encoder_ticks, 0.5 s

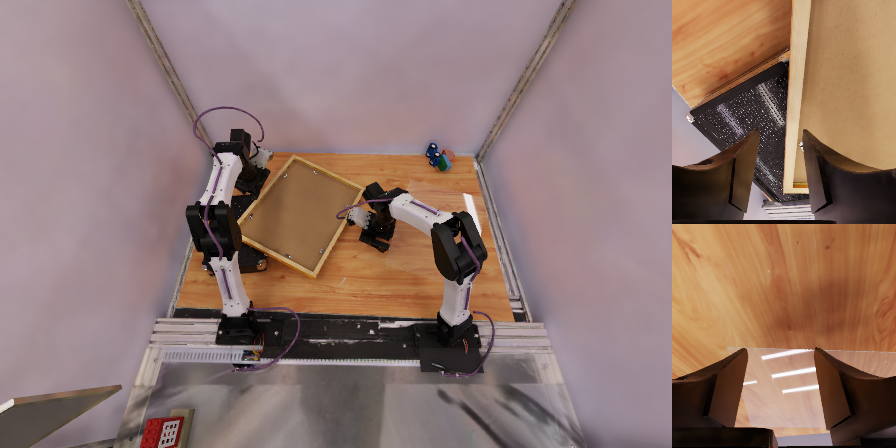R joints 31 112 81 -53 -6 -42, 310 -127 40, 4 14 -99, 96 -29 0, 70. L joints 2 121 115 -67 0 28, 450 340 136, 30 1 -95, -41 -90 -14, 45. Camera -167 14 959, 51 2 -86, 1 -100 -2
2405,3318,2966,1441,1981,1571,70,2074,3422,3359,1287,2047,2366,45

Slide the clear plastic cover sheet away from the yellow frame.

2387,3357,2988,1453,1982,1574,70,2073,3424,3360,1281,2054,2366,42
